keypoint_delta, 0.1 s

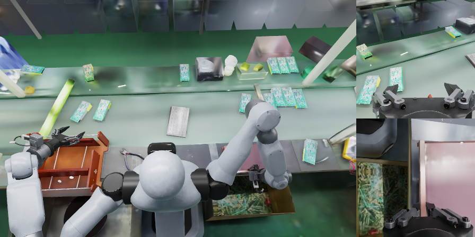R 425 1187 291, -9 94 34, -7 -34 94, 12. L -505 921 434, 27 57 77, 94 0 -33, 90. Camera 1247, 1 88 48, 100 -1 0

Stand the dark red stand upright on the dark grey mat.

R500507500500496513501504490
